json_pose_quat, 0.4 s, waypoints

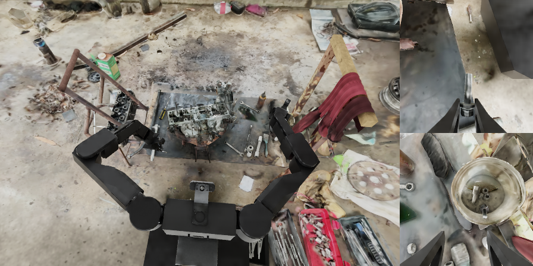R 642 -418 140, 45 -25 -86, -48 -88 0, 47. L 401 258 83, -10 -52 -85, -96 28 -6, 16. Camera -180 -4 1205, 54 4 -84, 9 -100 1
{"right": {"position": [0.642, -0.418, 0.140], "rotation": [0.066, 0.933, -0.240, 0.261], "gripper": 0.047}, "left": {"position": [0.401, 0.258, 0.083], "rotation": [0.203, 0.572, -0.772, 0.188], "gripper": 0.016}}

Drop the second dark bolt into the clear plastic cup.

{"right": {"position": [0.540, -0.309, 0.176], "rotation": [-0.018, 0.975, -0.048, 0.216], "gripper": 0.048}, "left": {"position": [0.365, 0.123, 0.141], "rotation": [0.224, 0.473, -0.752, 0.400], "gripper": 0.000}}
